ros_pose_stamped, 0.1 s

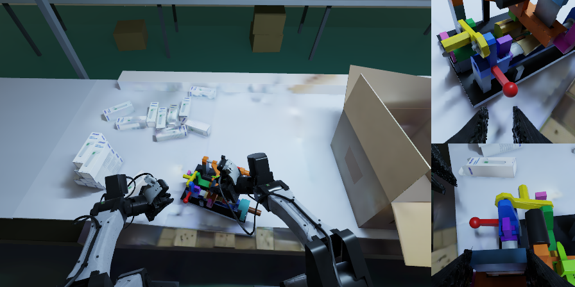R 316 14 174, 21 86 -47, 93 -33 -18, 41. L 272 175 148, 48 -67 -57, -78 -62 7, 22. Camera -53 -8 872, 62 3 -78, 4 -100 -1
right_pose: {position: {x: 0.3157, y: 0.0142, z: 0.1737}, orientation: {x: -0.724, y: -0.456, z: -0.372, w: 0.359}}
right_gripper: {position: 0.0413}
left_pose: {position: {x: 0.2719, y: 0.1747, z: 0.1485}, orientation: {x: 0.805, y: -0.368, z: 0.404, w: 0.231}}
left_gripper: {position: 0.0218}

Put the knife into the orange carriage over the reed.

right_pose: {position: {x: 0.3146, y: 0.0143, z: 0.1684}, orientation: {x: -0.719, y: -0.465, z: -0.373, w: 0.358}}
right_gripper: {position: 0.0000}
left_pose: {position: {x: 0.2721, y: 0.1750, z: 0.1485}, orientation: {x: 0.805, y: -0.368, z: 0.405, w: 0.230}}
left_gripper: {position: 0.0220}
